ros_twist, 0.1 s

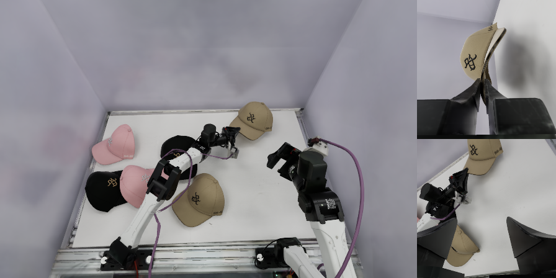R 273 -280 303, 88 -4 -48, -27 -87 -42, 88. L 558 -174 102, 28 -95 -10, -22 4 -98, 5. Camera -92 -18 985, 56 0 -83, -2 -100 -1

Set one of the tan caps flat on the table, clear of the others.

right_twist: {linear: {x: 0.000, y: 0.000, z: 0.000}, angular: {x: 0.00, y: 0.00, z: 0.00}}
right_gripper: {position: 0.088}
left_twist: {linear: {x: -0.004, y: -0.001, z: -0.071}, angular: {x: 0.10, y: 0.06, z: 0.05}}
left_gripper: {position: 0.000}
